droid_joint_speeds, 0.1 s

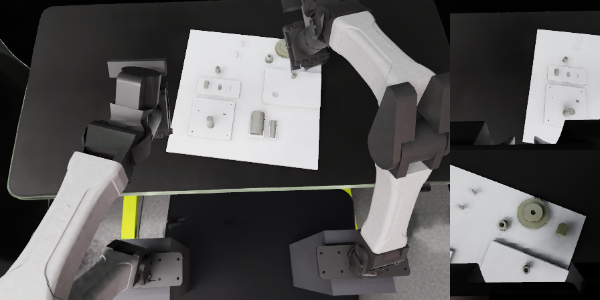R joints 12 122 102 -46 0 0, 462 -151 82, 41 9 -91, 21 -98 0, 33. L joints -17 66 53 -34 -12 -11, 295 188 160, 70 1 -71, -1 -100 -2, 25. Camera -8 54 786, 35 -1 -94, -4 -100 0

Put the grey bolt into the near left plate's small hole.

[0.00, 0.11, -0.01, 0.10, 0.00, 0.00, 0.56, 0.00, 0.00, 0.00, 0.00, 0.00, 0.00, 0.66]
